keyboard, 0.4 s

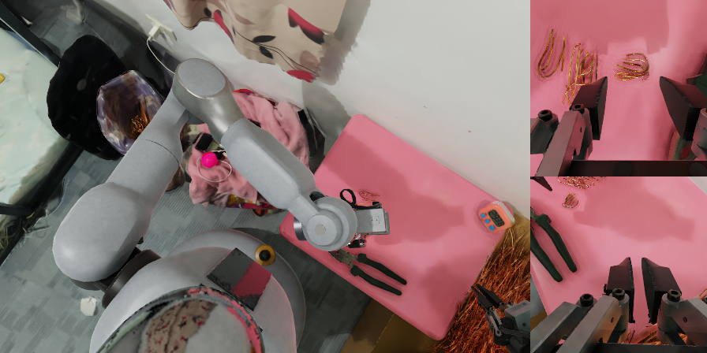R 447 879 -87, -28 71 64, 92 0 40, 11. L 235 978 45, 43 90 0, 5 -2 -100, 46. Camera 1669, 0 98 17, 100 0 0

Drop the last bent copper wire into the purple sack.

L> d3 f1 s4 e2 j1
